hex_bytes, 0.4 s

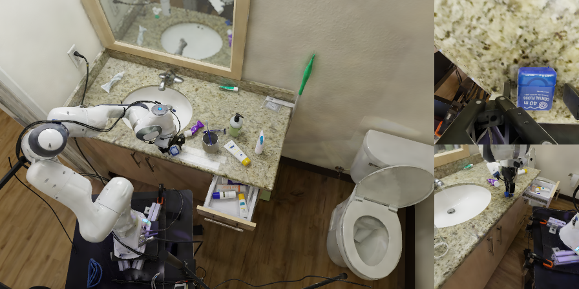R -227 1317 628, 4 100 -7, 88 0 48, 62. Camera 1332, 0 89 45, 100 0 0

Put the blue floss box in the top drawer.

8037FF7FB800800800576
